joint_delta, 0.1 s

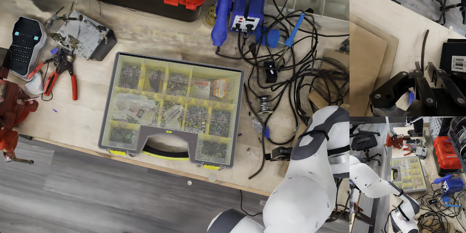R joints -13 50 -22 -85 42 95 -62, 546 -188 46, -20 61 -77, -13 76 64, 21. Camera 359 89 1247, 20 5 -98, 23 -97 0

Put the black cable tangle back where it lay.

R505494502489507514503499
